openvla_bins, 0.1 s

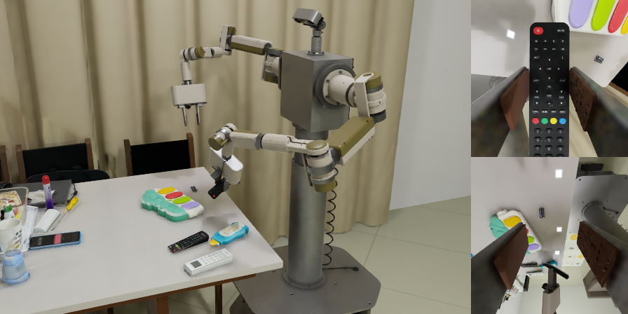R -194 -154 2161, 11 99 4, 94 -12 31, 50. L -52 105 1861, -12 65 75, -65 -62 44, 39. Camera 871, 0 -94 -34

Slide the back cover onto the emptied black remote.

128 128 128 128 128 128 151 130 131 132 107 131 140 0
